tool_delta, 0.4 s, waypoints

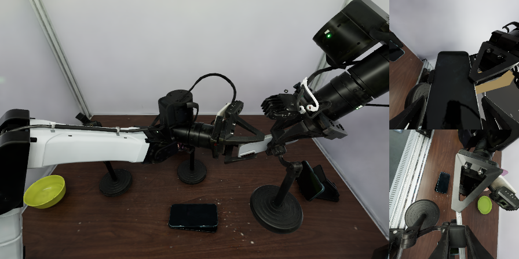R 170 243 281, -53 83 17, -19 -31 93, 22. L 131 286 292, 95 -2 -32, -14 -93 -35, 87. Camera 583, 0 63 77, 100 0 0

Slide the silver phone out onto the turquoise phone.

R500502499499500500478 L503499500501501499501
